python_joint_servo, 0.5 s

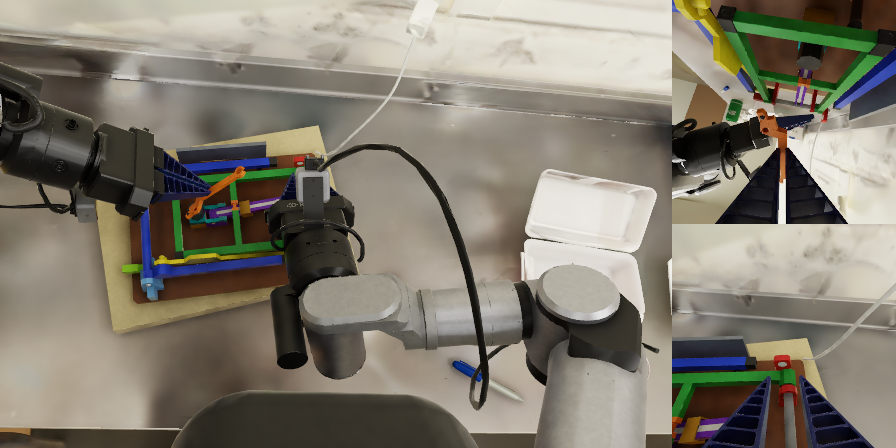R joints -68 -40 86 -116 6 82 9, 480 -45 114, 90 13 -42, 15 -99 2, 31. L joints -45 51 -21 -80 110 79 -35, 422 96 181, -1 -80 -59, 96 15 -22, 7. Camera 142 10 878, 32 -13 -94, 1 -99 14
right.servo_j([-1.180, -0.703, 1.492, -2.020, 0.106, 1.423, 0.164])
right.gripper.move(0.031)
left.servo_j([-0.788, 0.886, -0.362, -1.390, 1.920, 1.386, -0.614])
left.gripper.move(0.007)

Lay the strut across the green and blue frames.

right.servo_j([-1.246, -0.953, 1.159, -2.273, -0.344, 1.311, 0.119])
right.gripper.move(0.032)
left.gripper.move(0.000)
